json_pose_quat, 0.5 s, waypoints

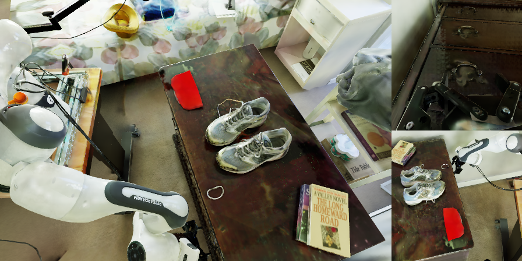R 601 -479 -196, 57 6 -82, -28 95 -12, 89. Camera 568 -474 731, 2 46 -89, 100 -4 -1
{"arm": {"position": [0.601, -0.479, -0.196], "rotation": [0.300, -0.153, 0.941, -0.015], "gripper": 0.089}}

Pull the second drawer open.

{"arm": {"position": [0.629, -0.476, -0.234], "rotation": [0.300, -0.152, 0.942, -0.016], "gripper": 0.088}}
